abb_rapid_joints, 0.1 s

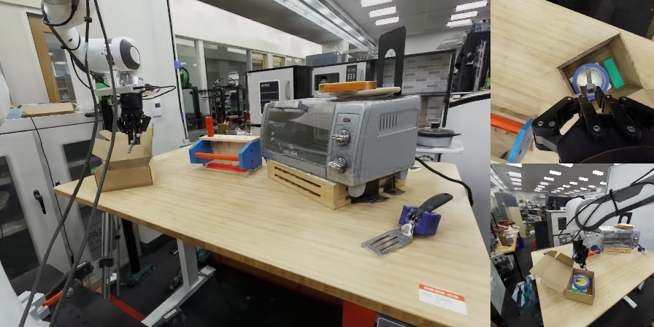R joints 32 35 2 -81 0 104 15, 539 372 146, -21 -10 -97, -31 95 -3, 18. Camera -18 -437 299, 81 51 -28, 51 -85 -7
MoveAbsJ [32.3,34.9,2.2,-81.2,0.3,103.6,15.0], vmax, fine, tool0;
g_MoveTo 18.4;

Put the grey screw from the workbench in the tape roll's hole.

MoveAbsJ [32.6,43.9,3.5,-68.1,1.4,95.6,12.6], vmax, fine, tool0;
g_MoveTo 0.0;
